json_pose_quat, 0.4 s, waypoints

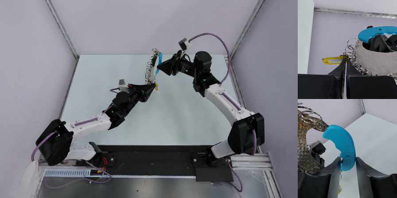R 368 -35 342, 50 87 -2, 80 -47 -37, 27. L 298 9 273, 84 -54 -1, 6 8 99, 2. Camera -192 11 952, 52 2 -85, 1 -100 -1
{"right": {"position": [0.368, -0.035, 0.342], "rotation": [0.459, -0.675, -0.235, -0.528], "gripper": 0.027}, "left": {"position": [0.298, 0.009, 0.273], "rotation": [0.635, 0.604, 0.371, 0.307], "gripper": 0.002}}

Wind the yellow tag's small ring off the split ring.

{"right": {"position": [0.370, -0.022, 0.352], "rotation": [0.482, -0.649, -0.296, -0.509], "gripper": 0.000}, "left": {"position": [0.294, 0.005, 0.281], "rotation": [0.728, 0.550, 0.375, 0.164], "gripper": 0.000}}
